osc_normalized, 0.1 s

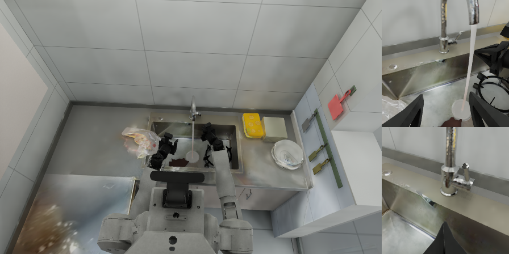R 744 -117 295, 84 46 -29, 48 -88 1, 0. L 572 70 418, 87 -32 -38, -34 -94 1, 53. Camera -123 -39 1629, 55 0 -84, 3 -100 2

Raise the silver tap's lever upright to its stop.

[0.075, 0.038, -0.007, 0.003, -0.004, 0.040, 1.00, 0.055, -0.065, 0.011, -0.012, -0.029, -0.014, -0.22]
